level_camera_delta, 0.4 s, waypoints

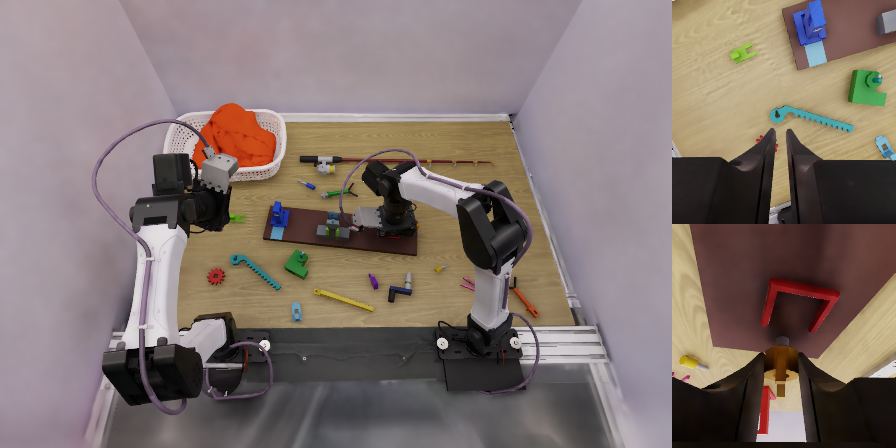R 199 897 489, 11 99 1, -14 0 99, 27. L -250 727 429, 25 77 59, 92 0 -38, 10. Camera 938, 0 87 49, 100 -1 0

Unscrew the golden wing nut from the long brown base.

R500496499501451498473 L500500500500500500501
